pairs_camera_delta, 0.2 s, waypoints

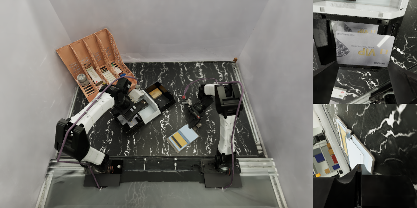R 195 127 1015, -69 69 22, 42 14 90, 0. L -165 53 947, 21 31 93, 69 63 -36, 85. Camera 962, -2 -51 -86

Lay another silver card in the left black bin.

R: position x=+0 y=+0 z=+0 | L: position x=-13 y=+10 z=+26 rotation rx=-1.1 ry=+2.6 rz=+2.5 grip=-5
